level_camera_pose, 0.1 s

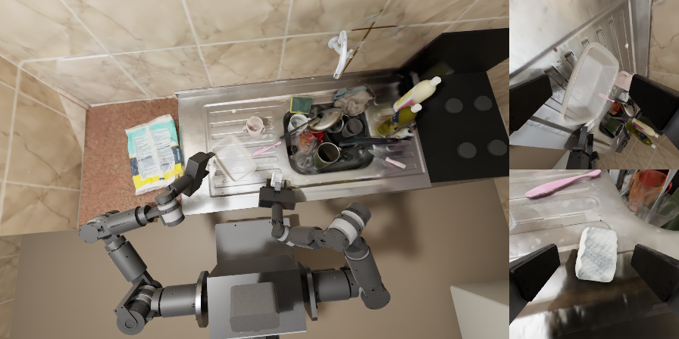R 105 1060 149, 6 71 70, 100 0 -9, 79. L -199 926 215, 28 79 55, 35 -61 71, 86. Camera 1090, 0 98 20, 100 0 0
R526765287506571570600500491079 L450731304528579555535439571086

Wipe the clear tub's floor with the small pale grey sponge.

R526766287506572569600501490078
